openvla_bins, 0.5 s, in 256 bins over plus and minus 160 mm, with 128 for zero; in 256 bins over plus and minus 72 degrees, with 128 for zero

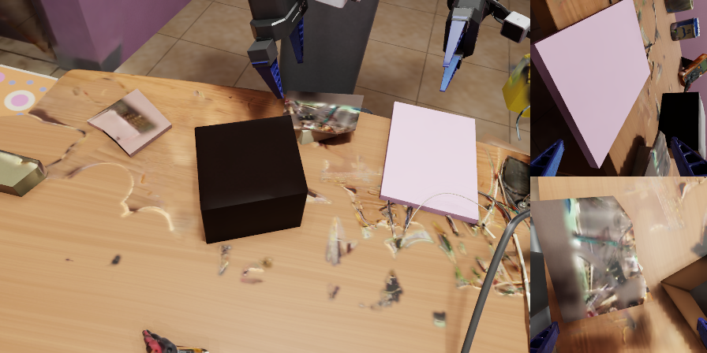R 41 -162 626, 29 72 63, -35 70 -63, 103. L 331 -185 719, -34 92 -20, -33 -31 -89, 82. Camera 519, 4 -61 -79

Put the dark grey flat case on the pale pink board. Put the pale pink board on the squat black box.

153 122 141 137 110 114 255 128 148 137 130 105 133 202
